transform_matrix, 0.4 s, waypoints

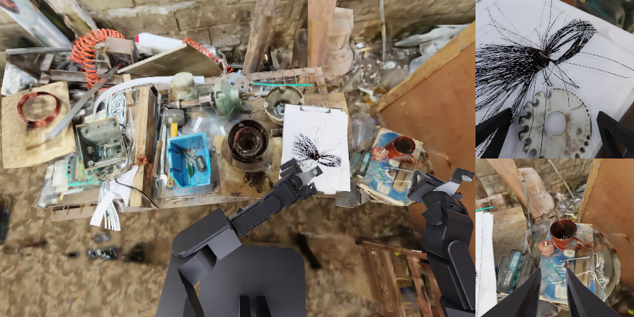R 512 -453 241, 79 -22 -58, -27 -96 0, 27. L 532 -137 104, 52 -55 -65, -80 -59 -13, 96. Camera 374 99 885, 25 1 -97, 4 -100 0
right matrix: 0.554 -0.272 0.787 0.512 -0.158 -0.962 -0.221 -0.453 0.818 -0.002 -0.576 0.241; gripper: 0.027
left matrix: 0.314 -0.796 0.517 0.532 -0.585 -0.591 -0.555 -0.137 0.748 -0.128 -0.652 0.104; gripper: 0.096

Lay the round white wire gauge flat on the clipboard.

right matrix: 0.554 -0.272 0.787 0.512 -0.160 -0.962 -0.220 -0.453 0.817 -0.004 -0.577 0.240
left matrix: 0.313 -0.797 0.517 0.526 -0.586 -0.590 -0.555 -0.132 0.747 -0.130 -0.652 0.130; gripper: 0.097
